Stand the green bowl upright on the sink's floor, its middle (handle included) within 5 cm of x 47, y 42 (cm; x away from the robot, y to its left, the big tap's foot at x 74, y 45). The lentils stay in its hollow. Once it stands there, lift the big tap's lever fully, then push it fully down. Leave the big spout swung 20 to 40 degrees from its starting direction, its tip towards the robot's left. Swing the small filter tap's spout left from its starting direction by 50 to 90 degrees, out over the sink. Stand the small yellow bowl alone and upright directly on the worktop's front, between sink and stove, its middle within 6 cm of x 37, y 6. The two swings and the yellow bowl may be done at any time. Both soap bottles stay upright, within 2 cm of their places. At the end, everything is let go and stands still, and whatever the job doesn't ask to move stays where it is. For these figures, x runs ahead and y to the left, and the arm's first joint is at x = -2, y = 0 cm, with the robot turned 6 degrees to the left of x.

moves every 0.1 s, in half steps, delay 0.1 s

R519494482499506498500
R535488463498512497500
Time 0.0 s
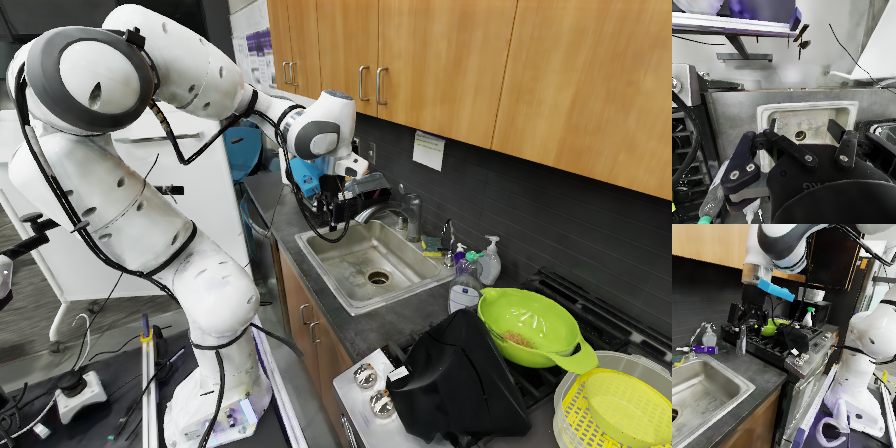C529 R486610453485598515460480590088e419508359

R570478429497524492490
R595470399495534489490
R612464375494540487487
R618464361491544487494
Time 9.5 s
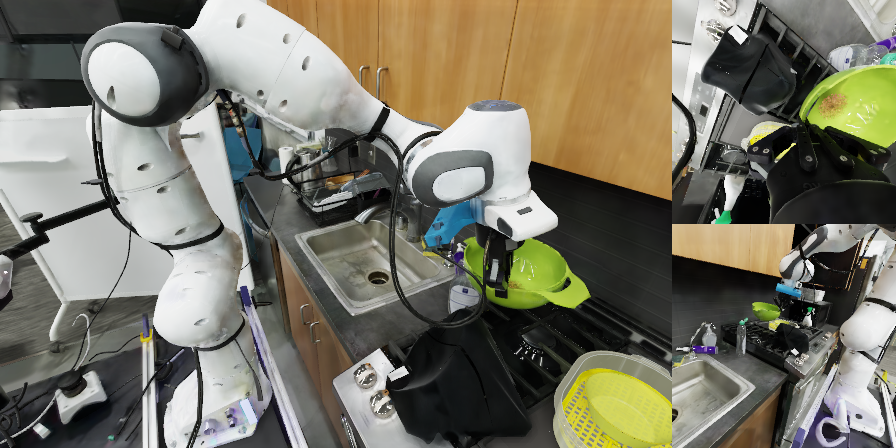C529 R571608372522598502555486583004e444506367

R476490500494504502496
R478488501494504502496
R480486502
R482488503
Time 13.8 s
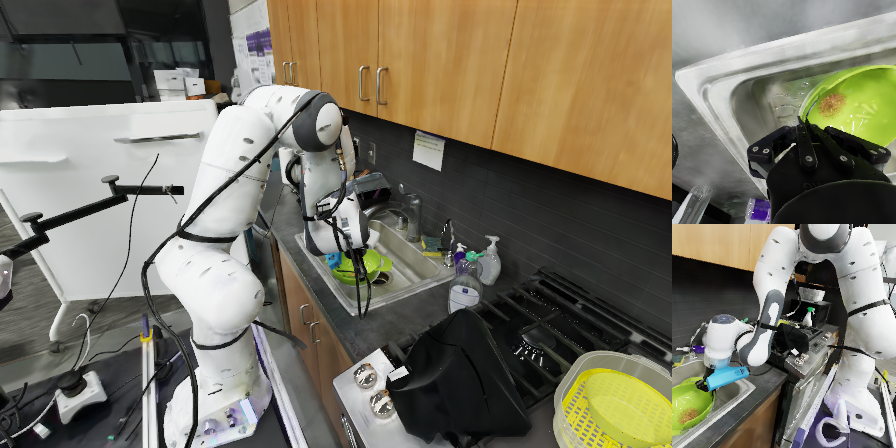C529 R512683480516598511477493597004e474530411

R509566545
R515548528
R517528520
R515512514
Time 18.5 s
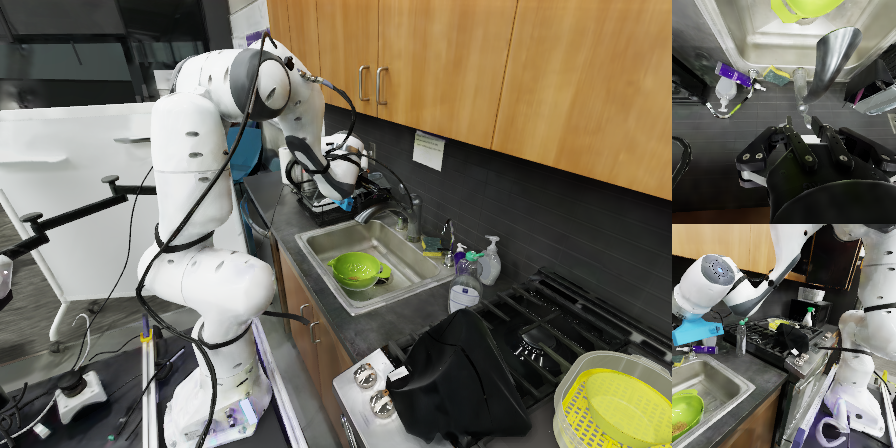C529 R536613511570560539453497588040e453514398

R536484587503494480500
R521498561502496489500
R511508541503496493500
R503512525
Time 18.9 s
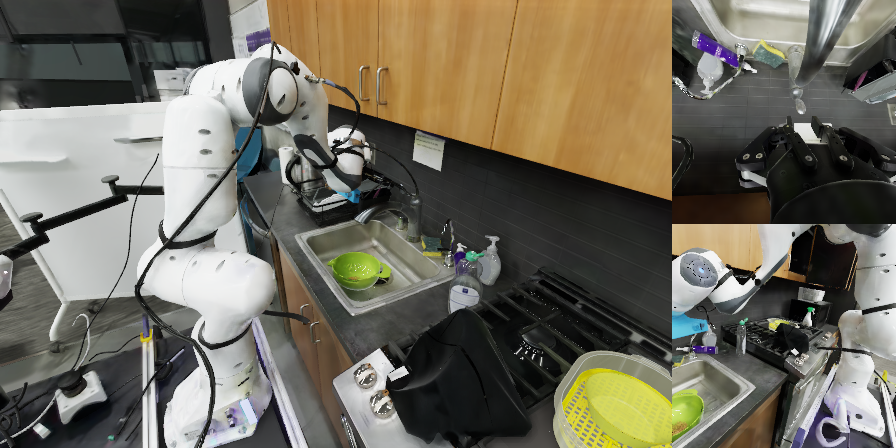C529 R541608521574552542451499587040e455517404

R500512514
R499512513
R498512511
R498512511
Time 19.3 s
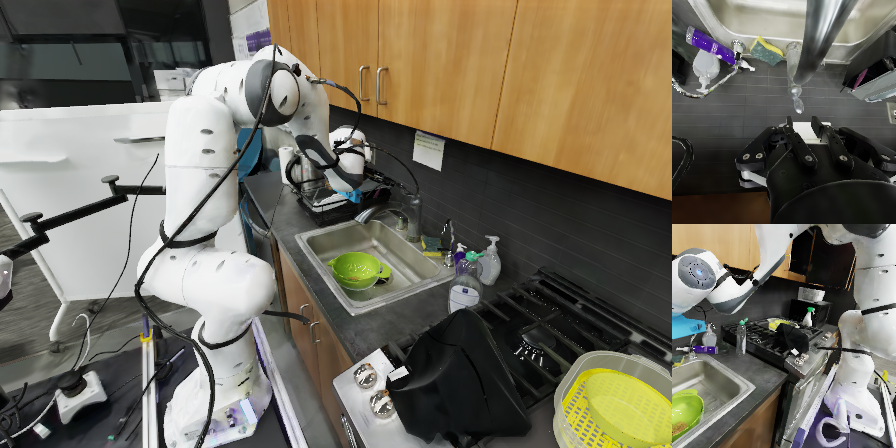C529 R541608523574551543450499587040e455518406

R500510507
R501506504
hold
hold
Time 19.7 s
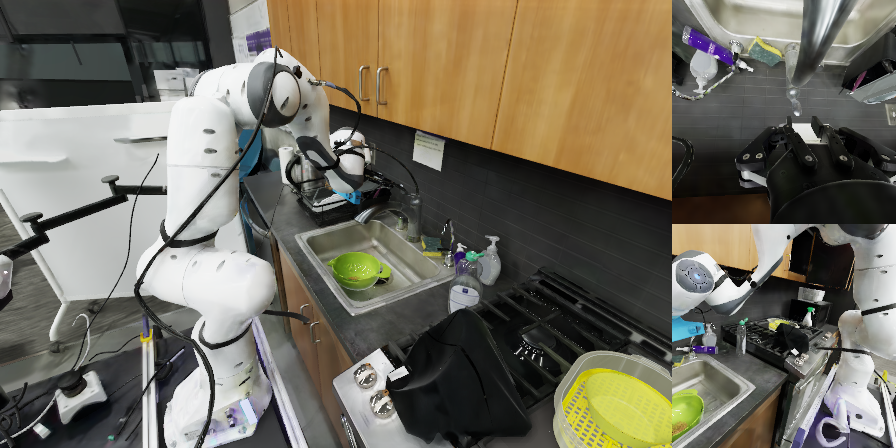C529 R541610524574551543450500587040e455519407

hold
hold
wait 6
R500514503498502501469
R502530506500504500469
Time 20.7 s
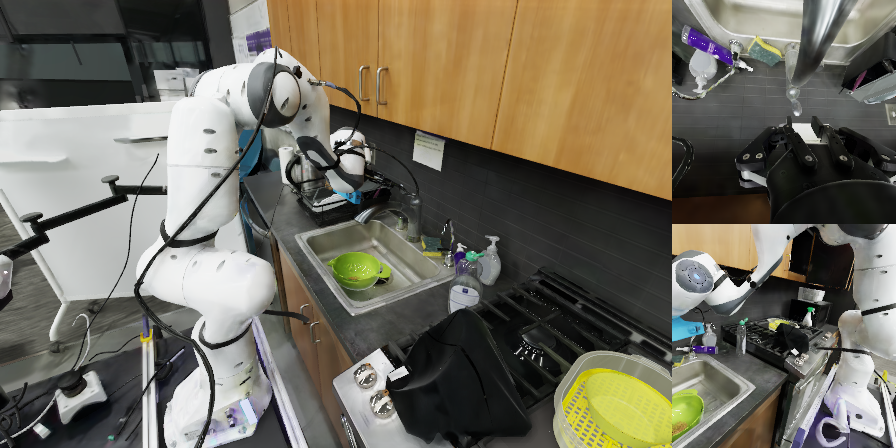C529 R541610524574551543450500587038e455519408

R505546511500506500473
R510558515499508498483
R517560520499510496492
R523558523501512494500
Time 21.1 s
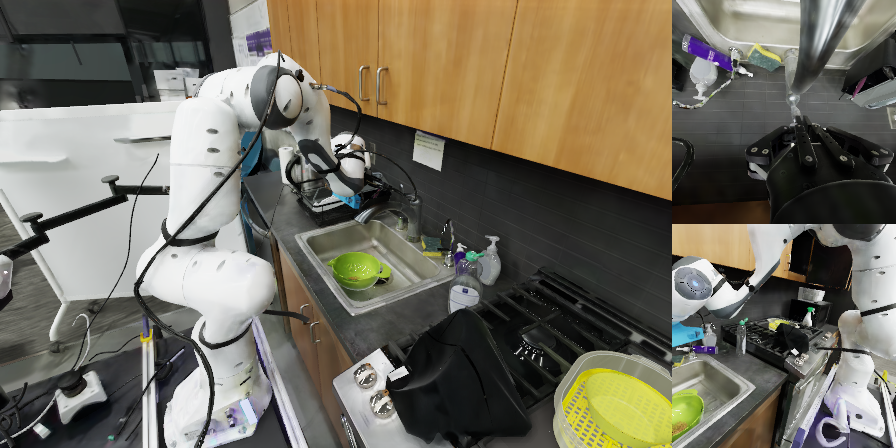C529 R541615524574552542451499587009e456521410

R528552527501512494500
R537548528501510494500
R544534528501510494500
R550524529501508494500
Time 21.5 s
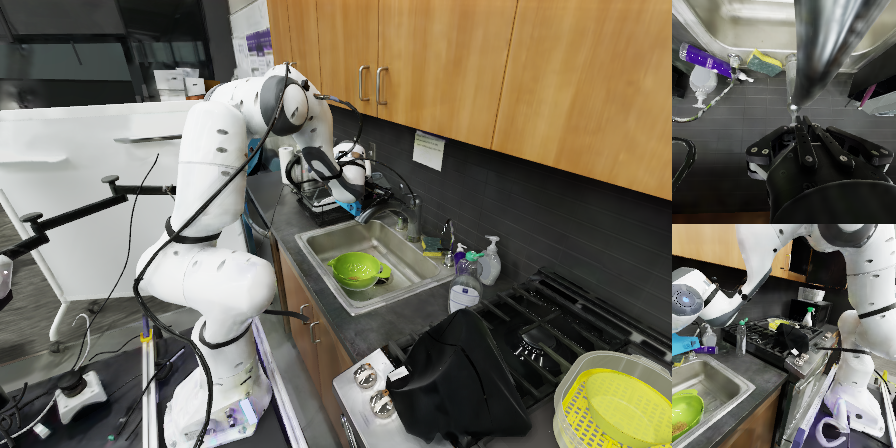C529 R544623527576552539455500589009e458525416

R549506524500506497500
R546492517500506497500
R542482515
R538476512
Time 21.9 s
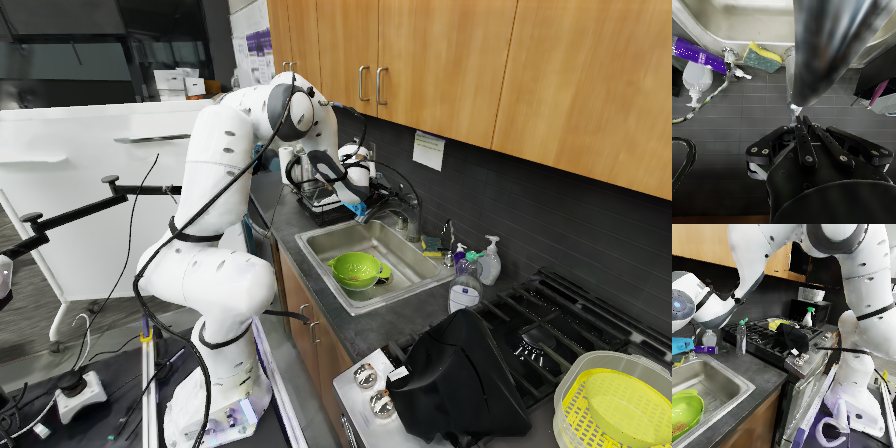C529 R549623530578549538456500590009e460529419

R538478512
R540480511
R541482513
R545480515
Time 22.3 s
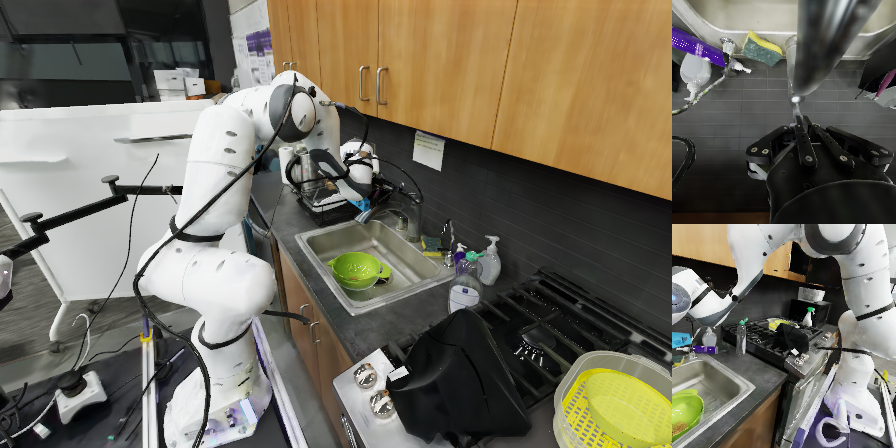C529 R552620531579549538457499590009e461529419

R544484513
R541488513
R537492511
R534496510
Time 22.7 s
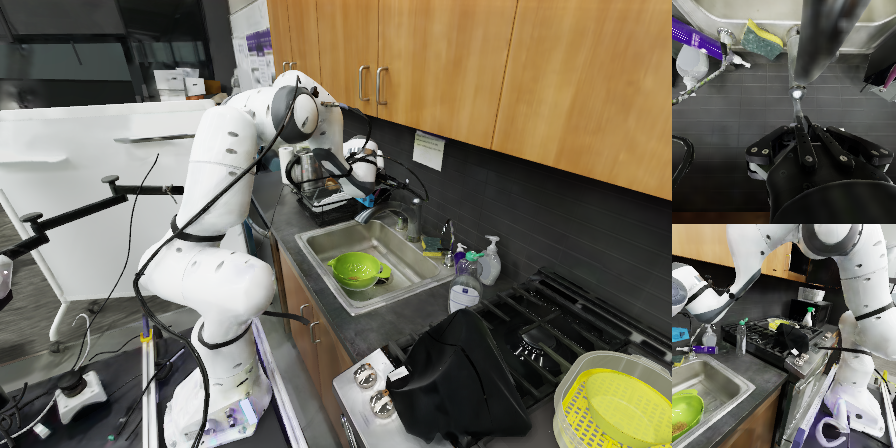C529 R556617532579549538457500590009e462530419

R531498510
R531500510
R527502508
R525504507
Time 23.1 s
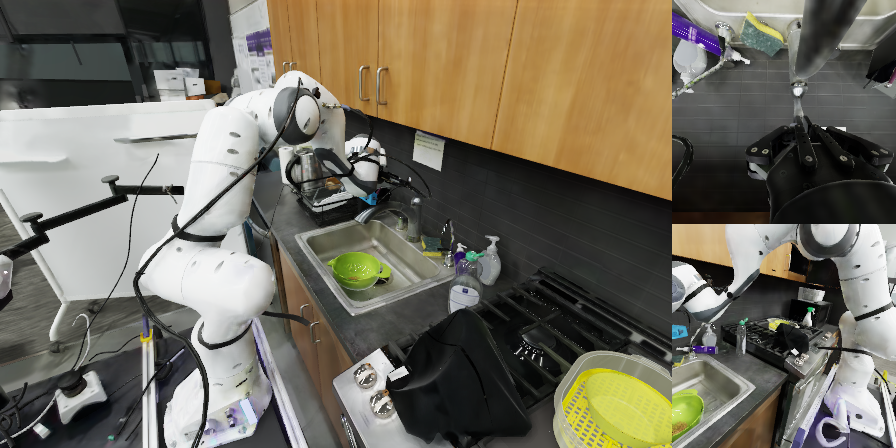C529 R558615533579548538457500590009e463531420

R521506505
R518508505
R515508504
R515508504
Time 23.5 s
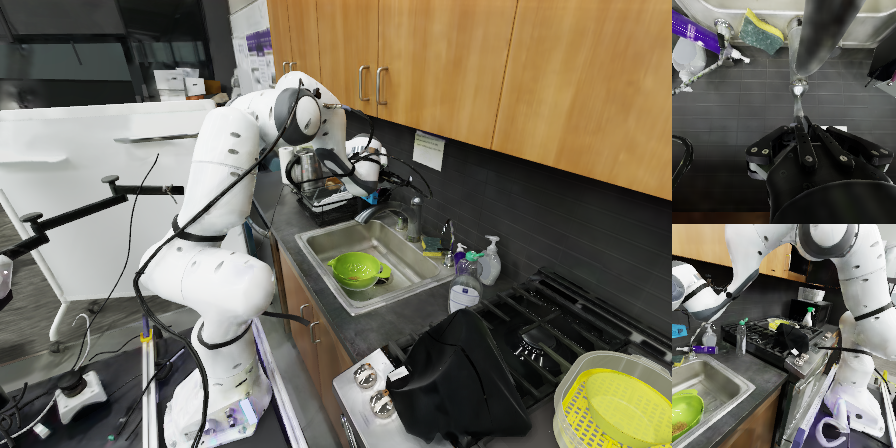C529 R559615534579548538457500590009e463531420

R514510502
R511510502
R508510501
R508510501
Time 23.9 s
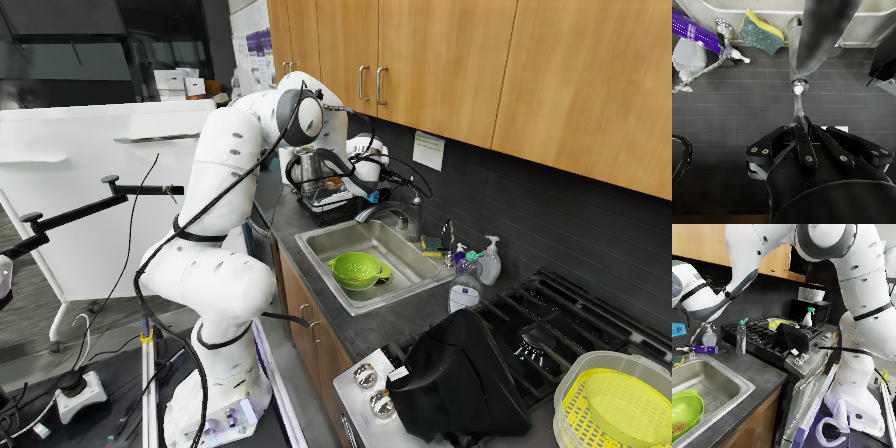C529 R560614534579549537457500590009e464531420

R508510501
R508510501
R508510501
R508510501
R508510501
R508510501
R508510501
R488504494498500501506
R469498487498500501506
R464482484
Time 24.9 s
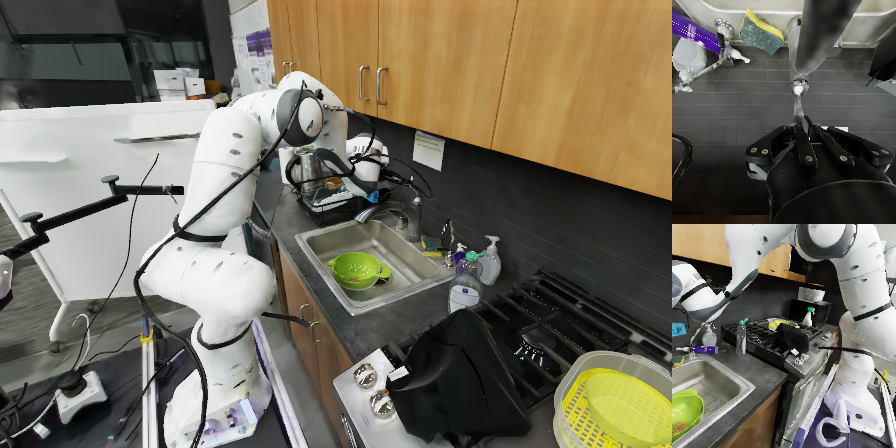C529 R560615534578550537457500590013e464531420

R463464479
R476442480
R489426481
R509434484
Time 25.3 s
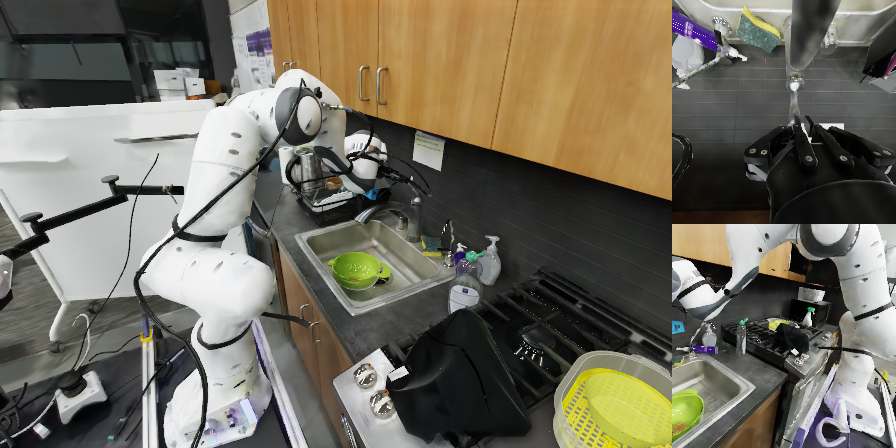C529 R558610535578550538456499590015e464530419

R526448492
R543480502
R554506514
R550528523
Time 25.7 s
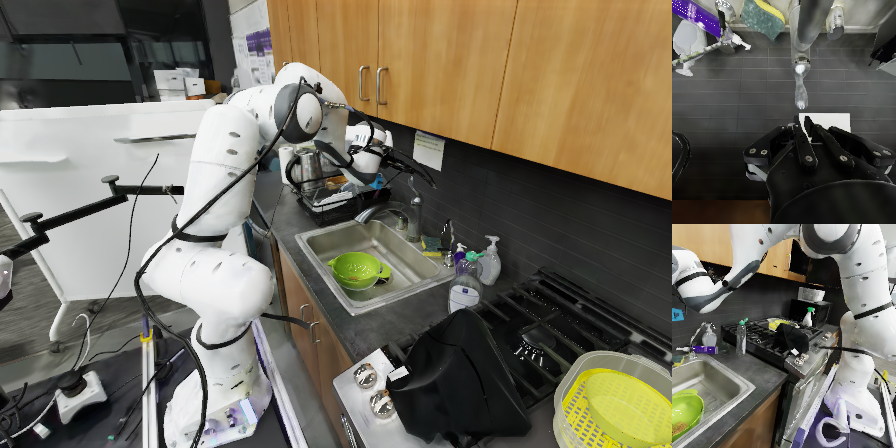C529 R564603535579550537458500591015e465529417

R543542531
R511542522
R479536512
R457526501
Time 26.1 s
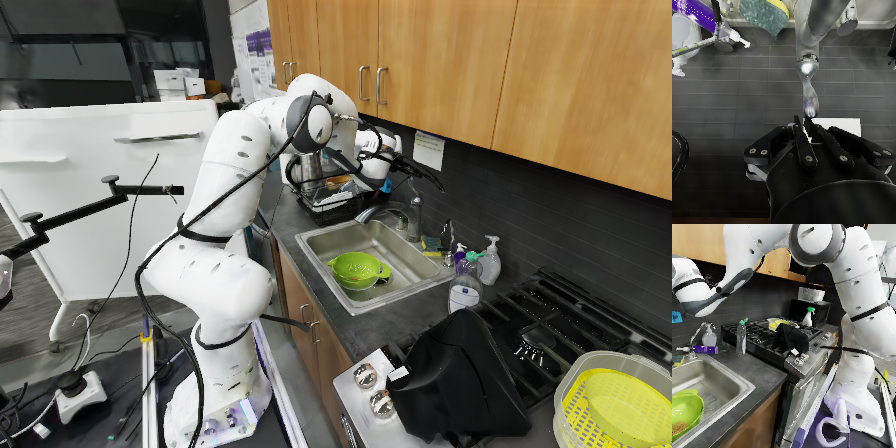C529 R570609537578551536458501591015e469535420

R445520492
R438526485
R437530476
R439528469
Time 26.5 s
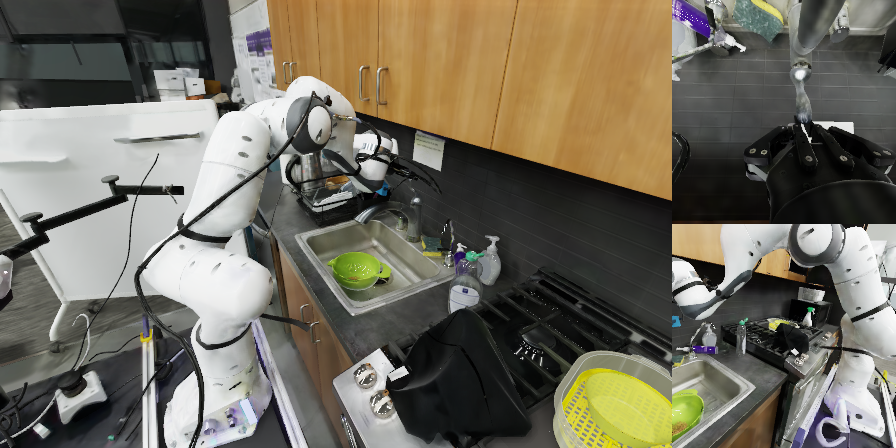C529 R567610538578550538456500590015e468535421

R439532469
R442534470
R445534470
R449534470
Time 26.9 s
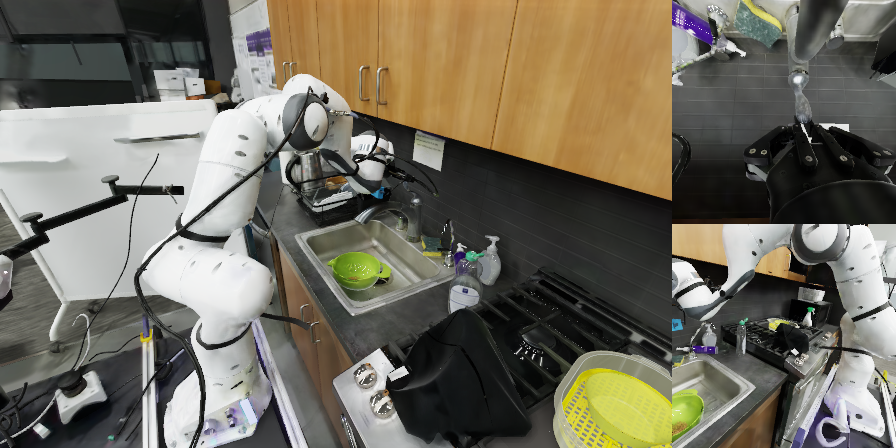C529 R563612537578550538456500590015e467533420

R452534470
R456532472
R460532472
R466528472
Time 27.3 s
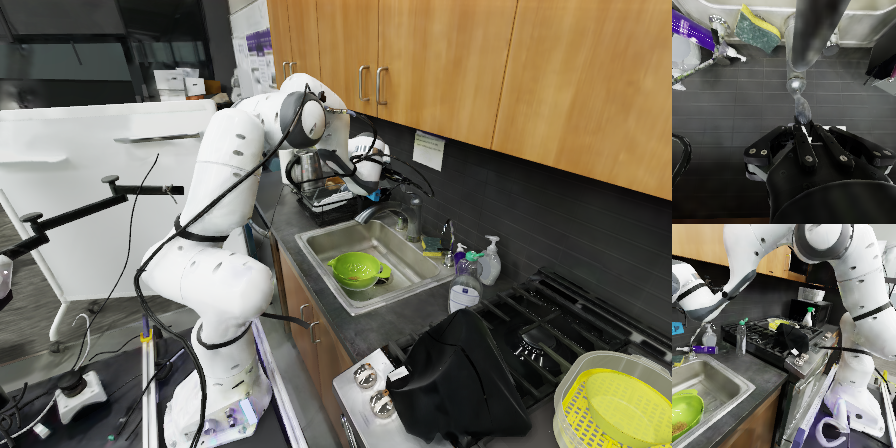C529 R560614536577550539456499590015e465533420

R469524473
R474522474
R477520474
R477518474
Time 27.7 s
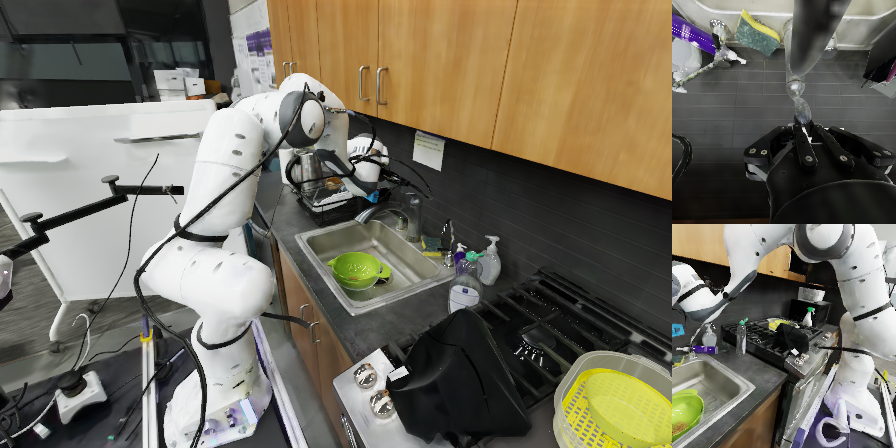C529 R559615536577550539456499590015e465532420

R477518474
R477518474
R480516475
R484514477
R483514480
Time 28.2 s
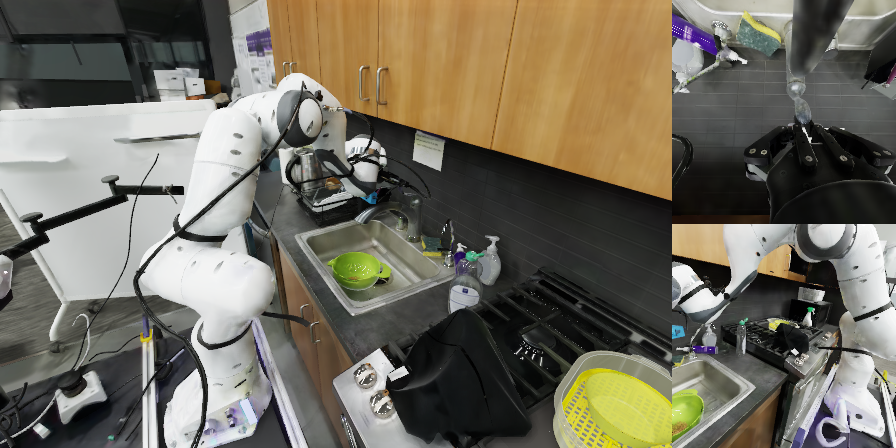C529 R558616535579549538457500590015e464532421

R483514480
R483514480
R483514480
R483514480
R483514480
R483514480
R483514480
R483514480
R491500484498502504523
R501484487498502504523
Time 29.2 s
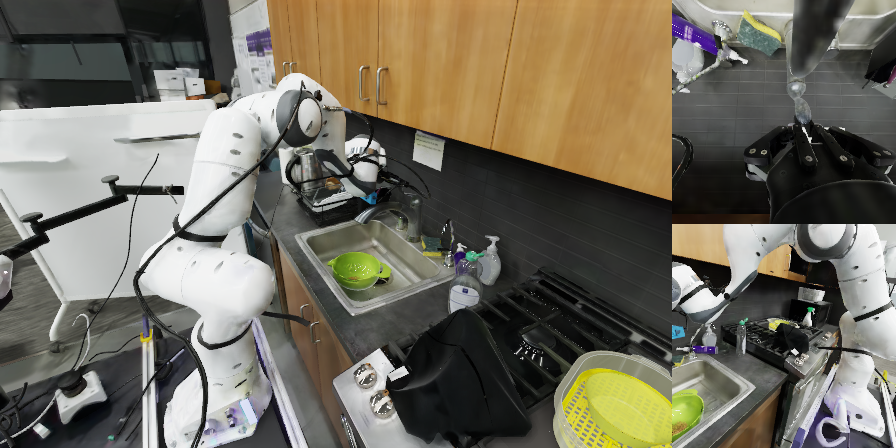C529 R558616535579549538457500590017e464532420

R493472483496502508539
R486454483495502511530
R459454473491500519532
R433464464487500526523
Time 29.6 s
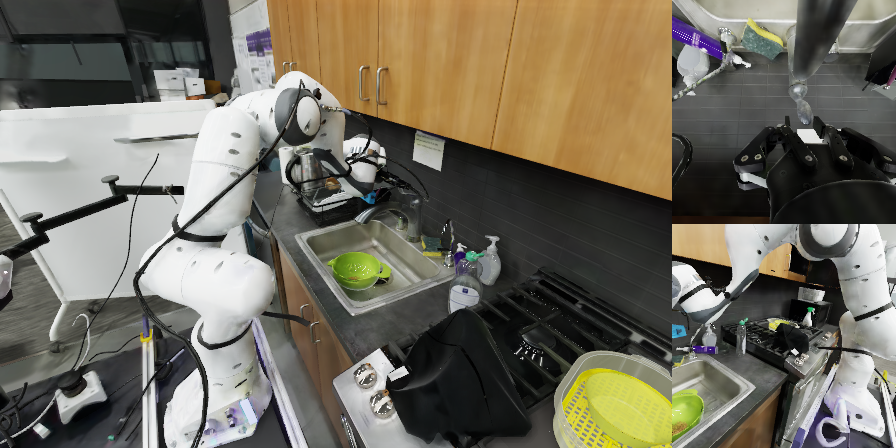C529 R557615533578552536458500591050e463530419

R413490456484498536516
R406510449480500541507
R417536448480500541500
R431554453480498541500
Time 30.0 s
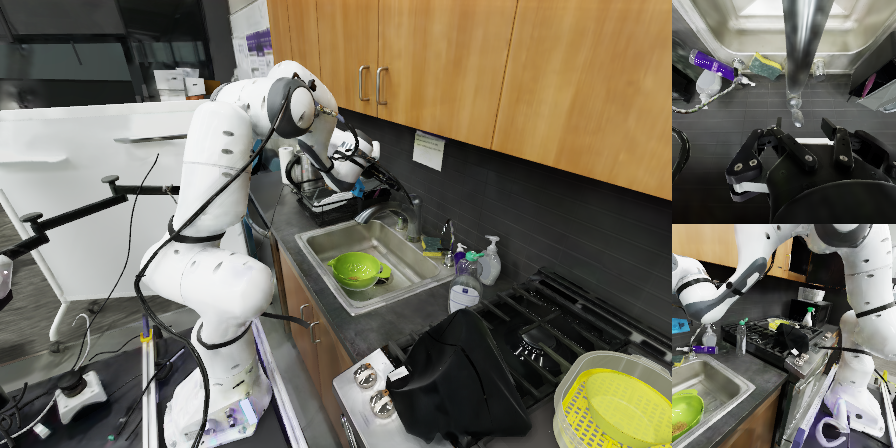C529 R545617529568567531459499591071e461525414

R454572466481498535500
R472582478485498530500
R488578494488498525500
R496576508491498521500
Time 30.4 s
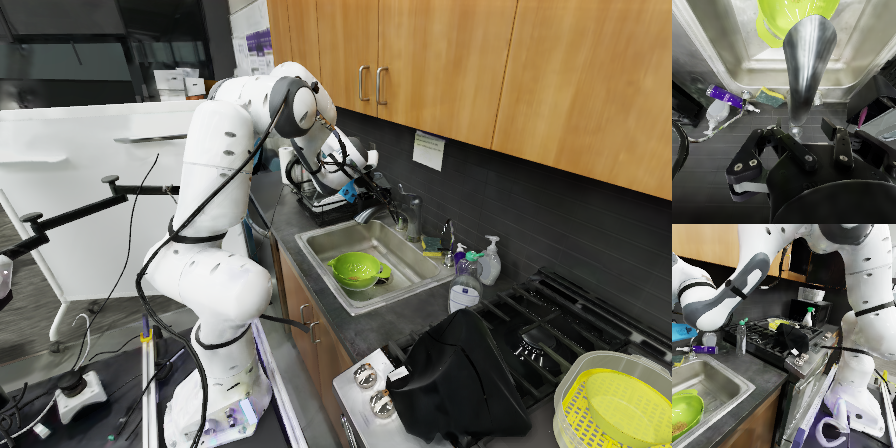C529 R536629523555580524460501592071e462524412

R497552534494498516500
R496528557498498511500
R495504591500498507500
R494490614
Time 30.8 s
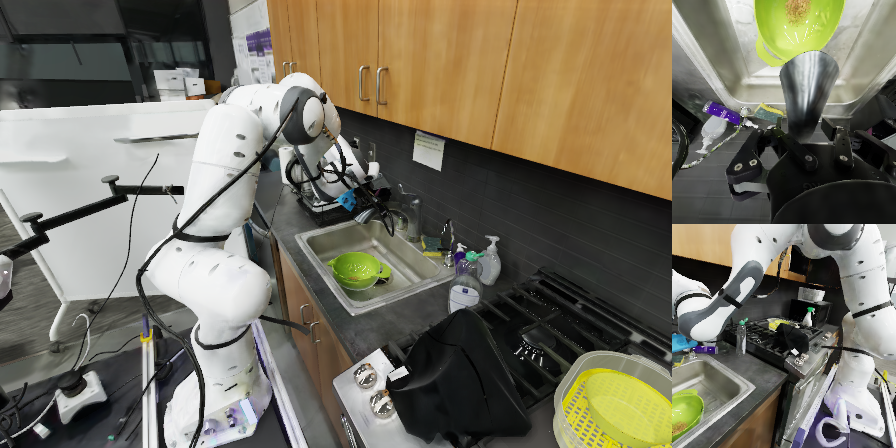C529 R533640524549585520460501591071e465529416

R499486618
R501484619
R507486607
R514486593
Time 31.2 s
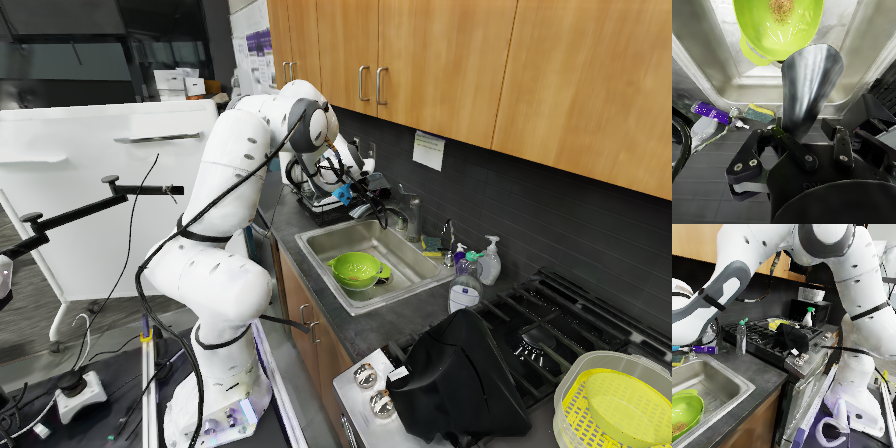C529 R530640534548586519460502592071e465534422

R518486571
R519484555
R517482542
R515480536
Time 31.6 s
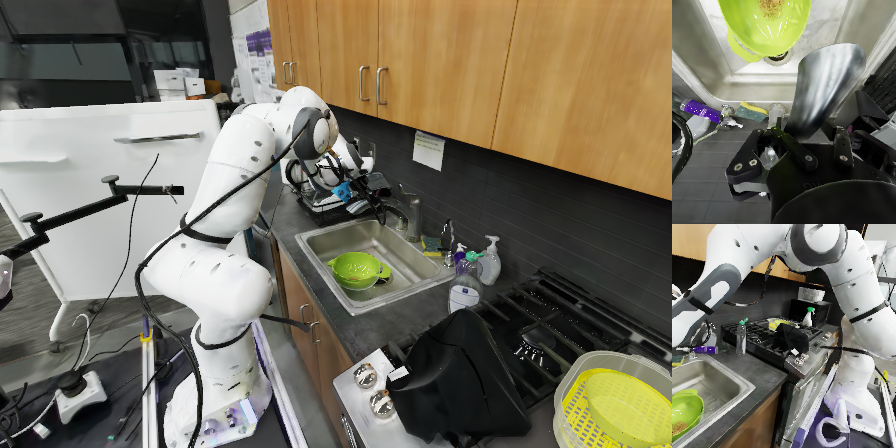C529 R531641540548586519460502592071e466538425

R514480534
R513480532
R515480531
R516480526
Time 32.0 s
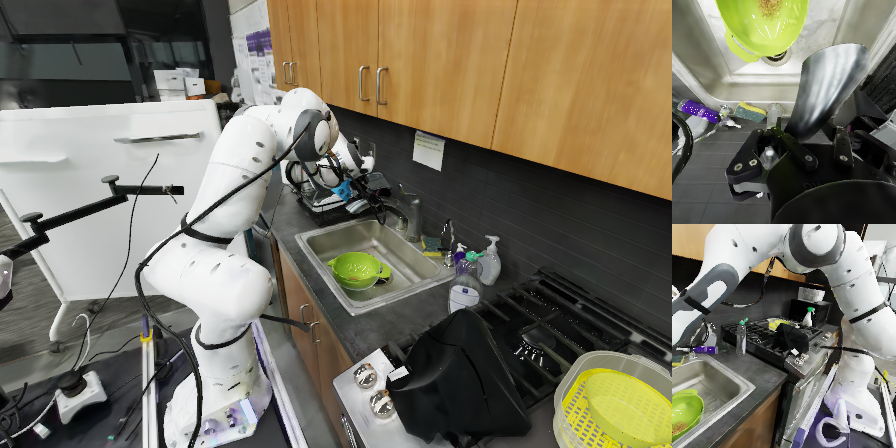C529 R531641542547586519460502592071e466539426

R515480519
R512482511
R509484506
R507486503
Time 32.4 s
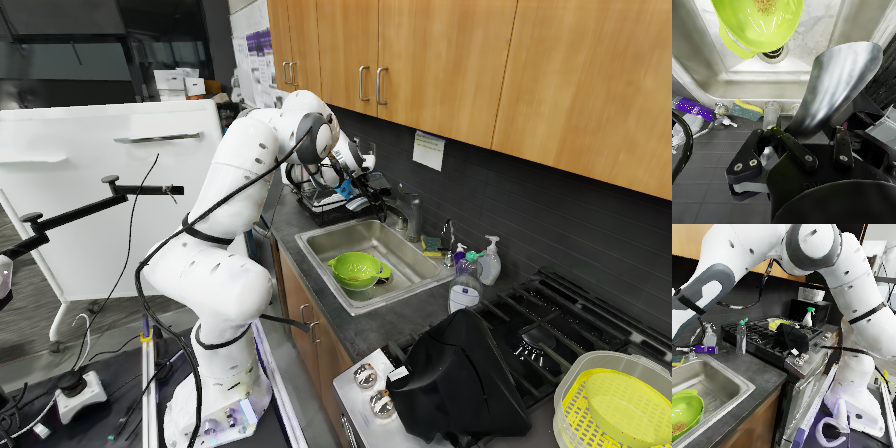C529 R532640544547586520459501591071e467541427

R506488501
R502492499
R499494498
R497496500
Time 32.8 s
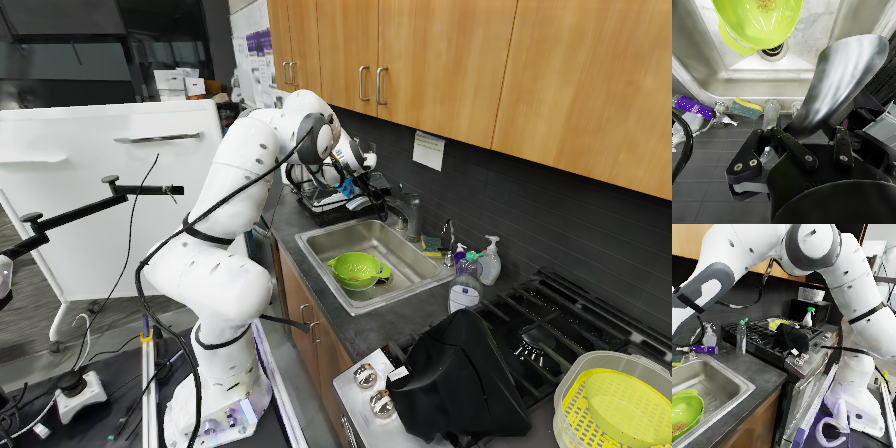C529 R533639545547586521459500591071e467541427

R497496500
R497496500
R497496500
R497496500
R497496500
R497496500
R497496500
R497496500
R499476491
R499456484
R500424468499500498500
R498400452496500498500
R496412427492502499500
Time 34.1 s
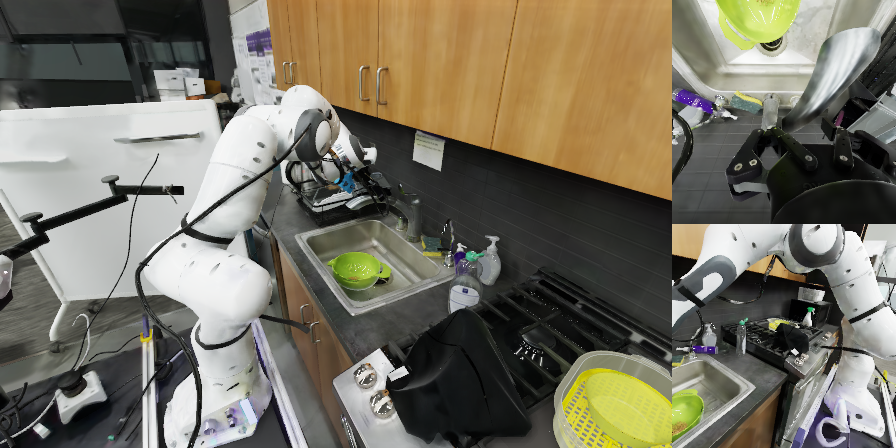C529 R534630546548584523458499591071e466538424

R493442403487504499500
R497484370483504500494
R503512347480504499494
R520532320479504498492
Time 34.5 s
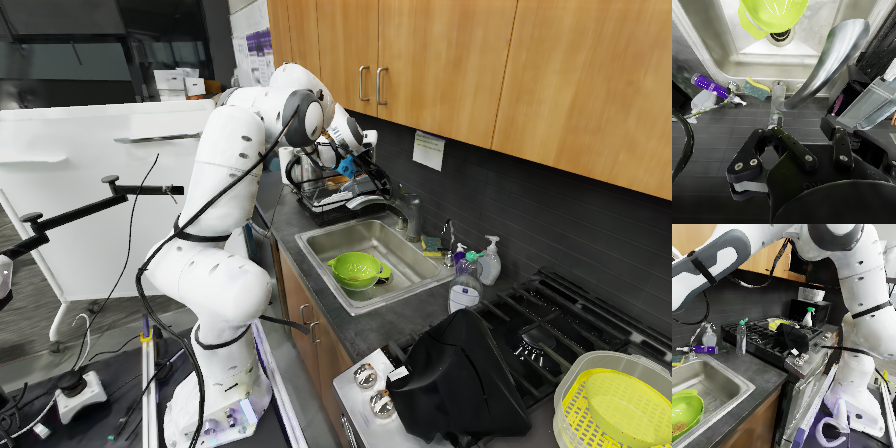C529 R535616538551583522457502590067e463528416

R535538302481502494500
R550536299483502493493
R560532299483500493500
R572520310484500494492
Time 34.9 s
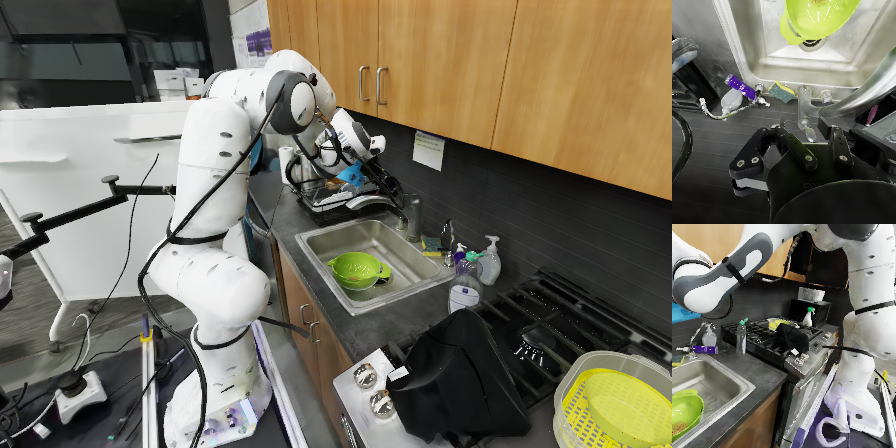C529 R543618514556582515457512590059e461520406

R580510322485500493500
R590504336485500493494
R599502348485500493500
R593512371487500495500
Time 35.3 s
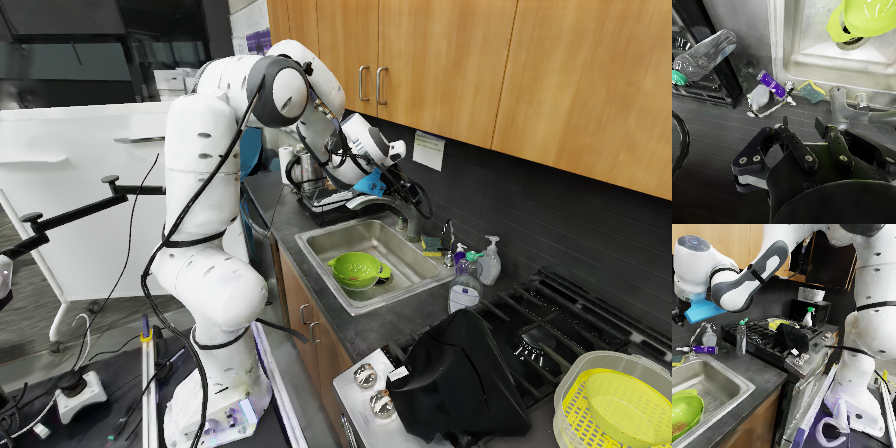C529 R558616491560579510458521588051e461516397

R588522392489500495500
R570548422490500497500
R559568444493502500500
R544586469
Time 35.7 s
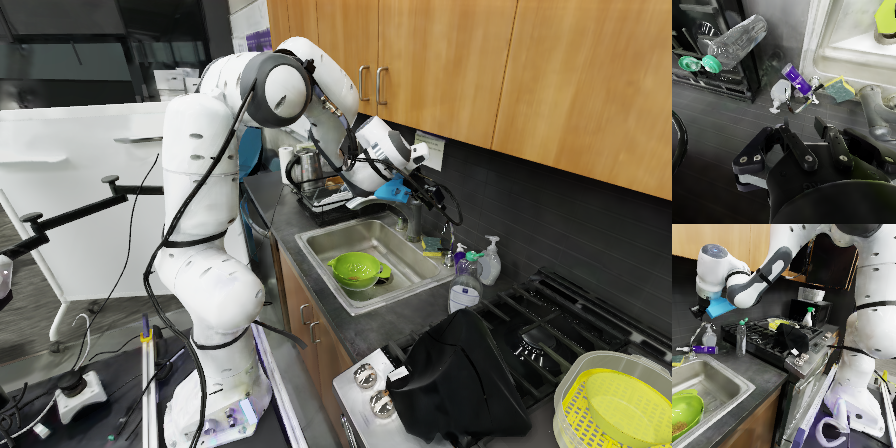C529 R573616475564577506458528586050e464515394

R537594484
R534584493
R532572497
R525554497
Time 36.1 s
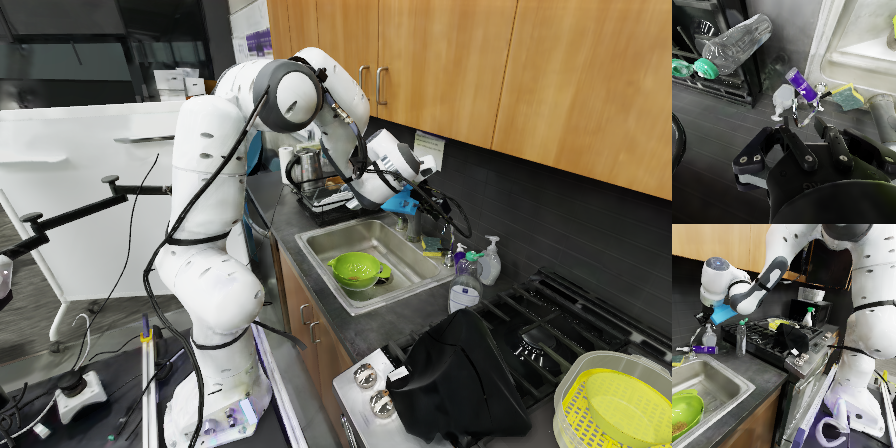C529 R577624473563577505457529585050e467518396

R519540496
R514530495
R513526494
R510526493
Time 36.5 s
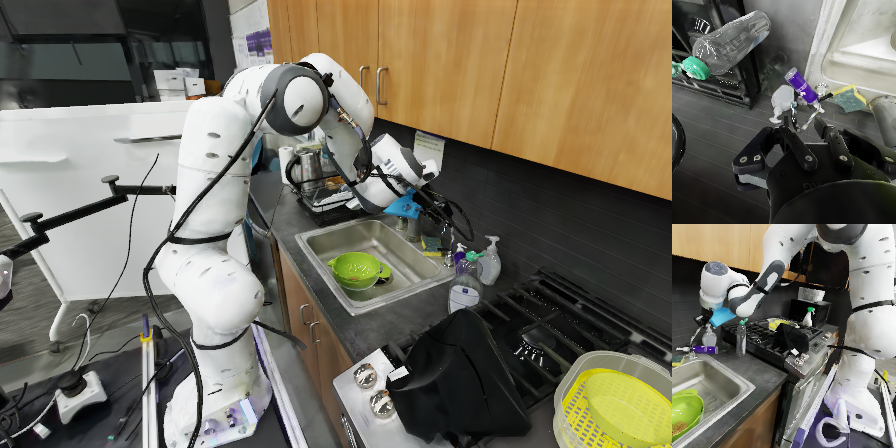C529 R578626474563577505457530585050e470520398

R508526494
R505520497
R503510500
hold
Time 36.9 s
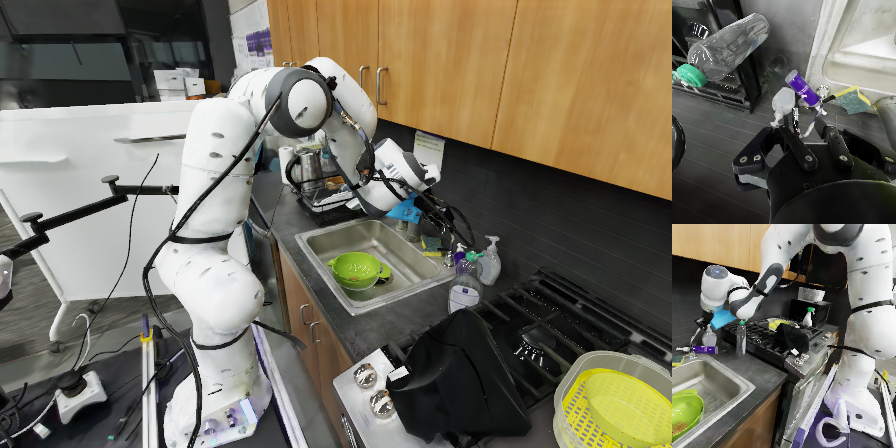C529 R579630473563578504459529587050e471521399

R500496500
R497494500
R497496500
R496498498
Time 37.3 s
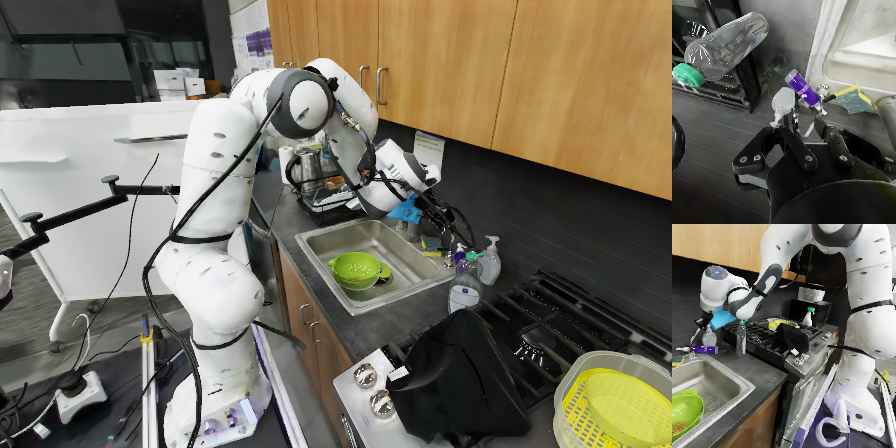C529 R580630473563578504459528587050e471521400

R496498498
R496498498
R496498498
R496498498
R496498498
R498498497
R498498497
R482498510
R467498523504502502500
R449498546510504503500
R439500560512506506500
R441502576515508507500
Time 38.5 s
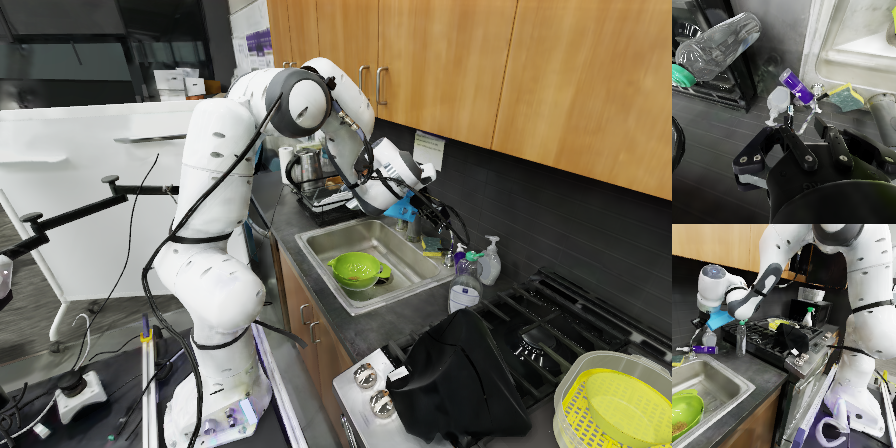C529 R576629478563578507459526587050e470521401

R446504584517510510500
R461504591517512510500
R478506598515512511500
R497510593512510511500
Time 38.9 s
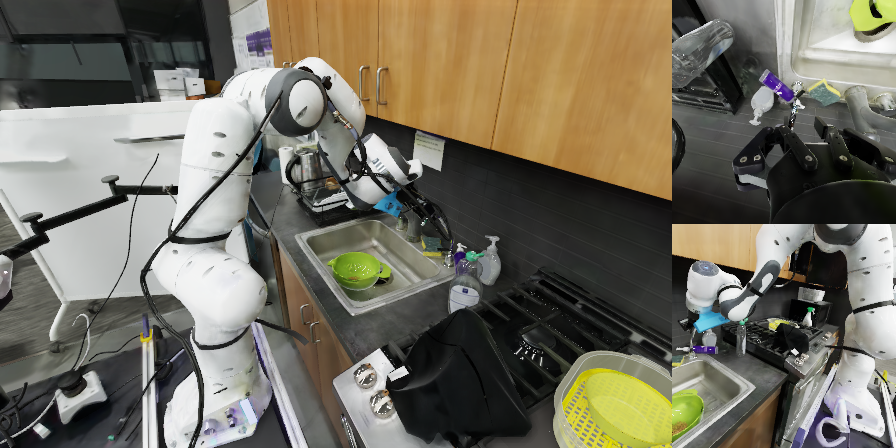C529 R568628490561579512460517590050e468521403

R509514586511510509500
R517516569507508507500
R519518555505508507500
R516516537502506506500
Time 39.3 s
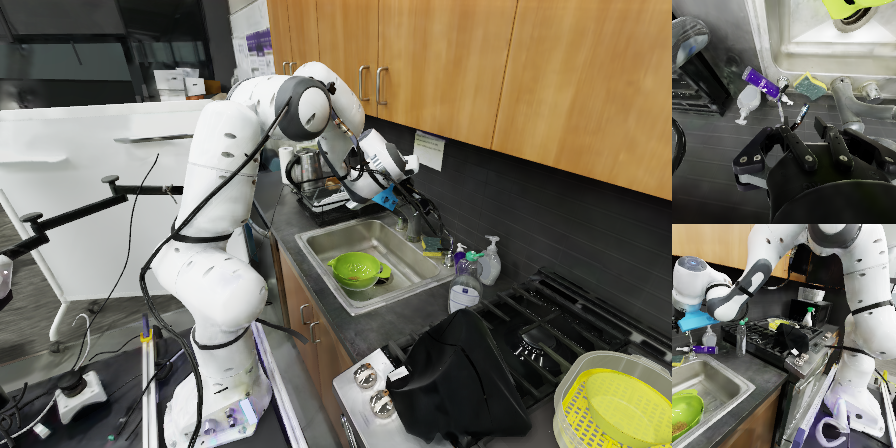C529 R567628500559579516462510592050e470524407

R511516526499506506500
R507514517499504506500
R506512513499504506500
R504512509499504506500
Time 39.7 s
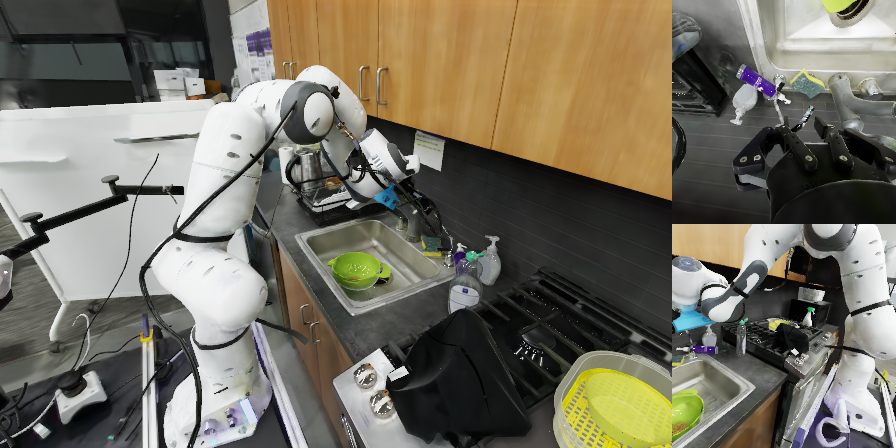C529 R568628503559579516463509592050e471526408

R504512509
R503510508
R503508505
R504506502
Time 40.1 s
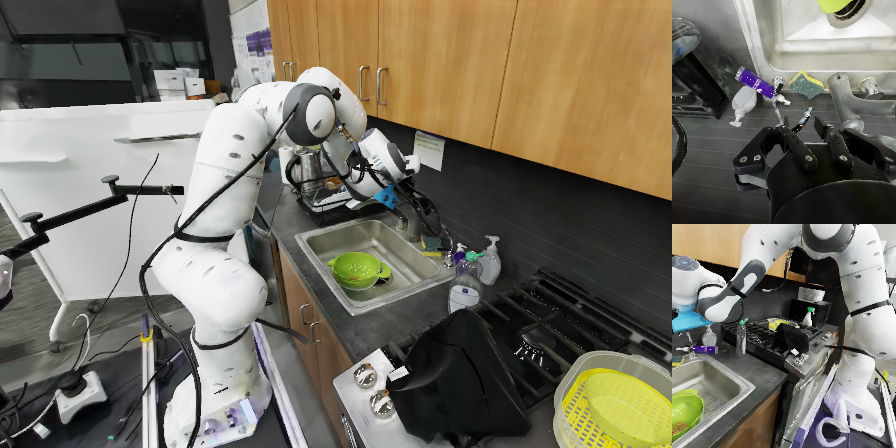C529 R568629504558580515465508593050e472527409

R504502499
hold
hold
hold
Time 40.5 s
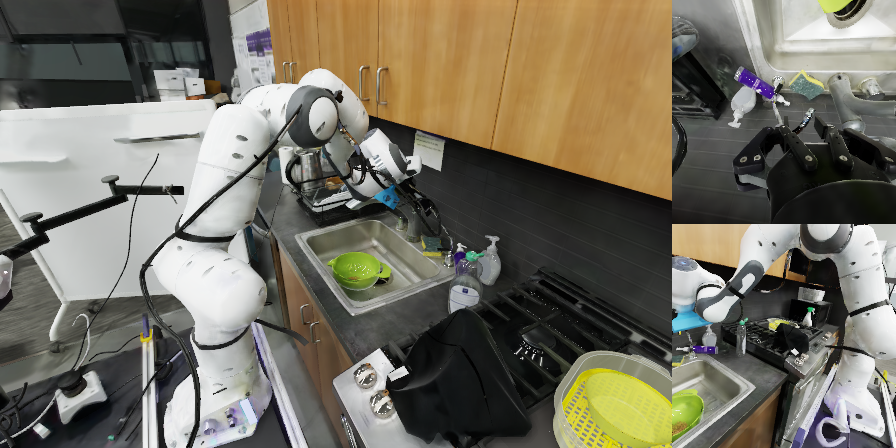C529 R569630505557581514464509593050e473528410

hold
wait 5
R485480493499498498512
R474462487499498498512
R455438471496496501509
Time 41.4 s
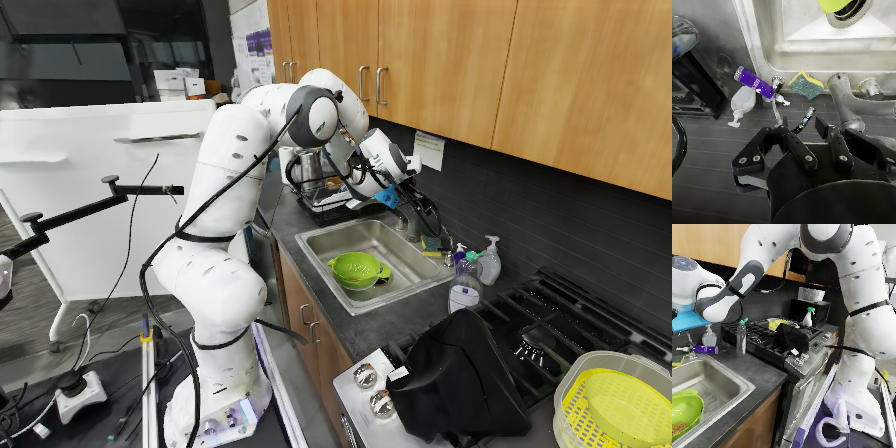C529 R569629505557581515464509593058e472527409

R437422449491492501500
R427430417486486505500
R423446390482482505500
R424478353474474508492
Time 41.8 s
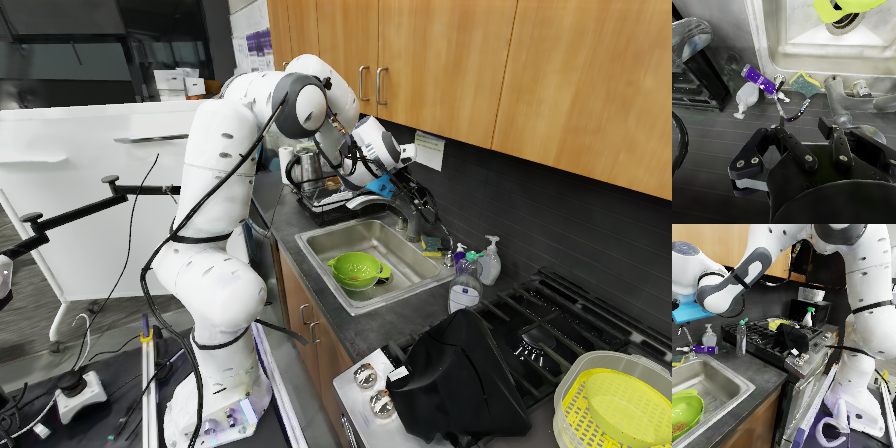C529 R563620501556581514459512590062e467521403

R424504326471470511492
R431524307469466512490
R436534301469464512500
R447536303471462511493
